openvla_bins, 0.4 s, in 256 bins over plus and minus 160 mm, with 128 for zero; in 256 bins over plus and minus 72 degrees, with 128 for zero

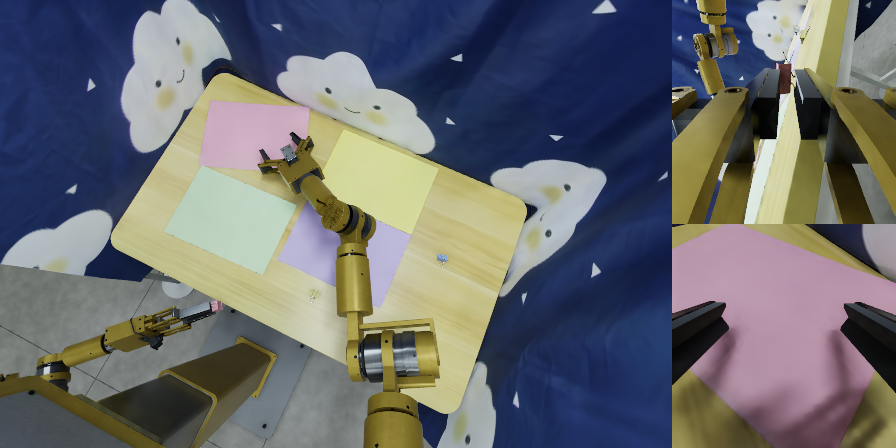R -163 -222 939, -43 -55 71, 85 -51 12, 83. L -321 212 839, 95 -31 8, 11 55 83, 11. Camera 893, 1 -24 -97

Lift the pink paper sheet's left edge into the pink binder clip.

127 133 145 128 127 127 234 128 128 128 128 128 128 14
